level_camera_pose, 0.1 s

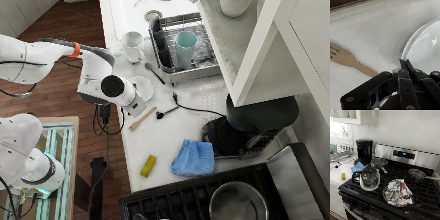R -124 1073 583, 11 93 35, 3 -35 94, 4. Camera 1136, 0 89 45, 100 0 0
R469768396511593535503465594004

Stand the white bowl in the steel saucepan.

R469761388515593534506465594000
